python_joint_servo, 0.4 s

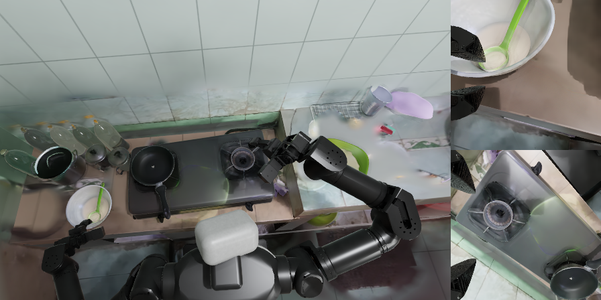R joints 52 -112 -81 -126 -21 11 75, 417 -152 495, 29 32 -90, 60 67 43, 92. L joints 42 48 41 -81 -33 -21 -47, 254 676 80, 42 9 -91, -89 -18 -42, 36. Camera 41 -1 1406, 41 -2 -91, -6 -100 0
right.servo_j([0.907, -1.956, -1.406, -2.203, -0.374, 0.186, 1.306])
right.gripper.move(0.092)
left.servo_j([0.735, 0.836, 0.723, -1.411, -0.576, -0.359, -0.821])
left.gripper.move(0.036)

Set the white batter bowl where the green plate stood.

left.servo_j([0.918, 0.720, 1.010, -1.654, -0.494, -0.378, -0.997])
left.gripper.move(0.061)
